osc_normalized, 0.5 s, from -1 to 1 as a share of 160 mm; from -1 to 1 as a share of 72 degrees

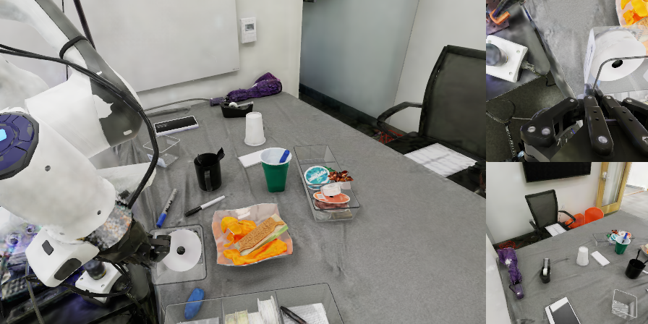R 214 -346 168, 22 27 -94, 89 -44 8, 2. Camera 242 -737 606, 33 76 -56, 90 -44 -6

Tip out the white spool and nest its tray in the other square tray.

[0.012, -0.076, -0.166, 0.252, -0.092, -0.008, 1.00]
